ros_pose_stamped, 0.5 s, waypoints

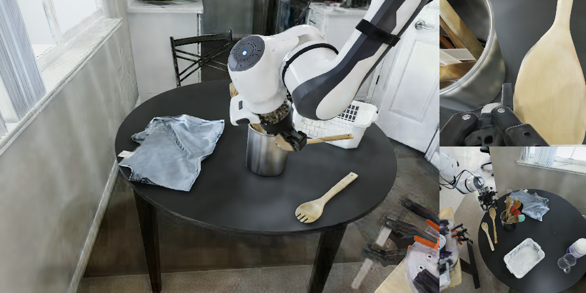R 479 112 187, 11 -60 -79, -99 -6 -9, 59. Camera 70 654 607, 65 -51 -56, -60 -80 2
pose: {position: {x: 0.4786, y: 0.1115, z: 0.1873}, orientation: {x: 0.678, y: -0.661, z: 0.263, w: 0.187}}
gripper: {position: 0.0586}

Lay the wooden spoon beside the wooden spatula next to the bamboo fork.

pose: {position: {x: 0.4730, y: 0.1202, z: 0.0781}, orientation: {x: 0.738, y: -0.548, z: 0.286, w: 0.270}}
gripper: {position: 0.0193}
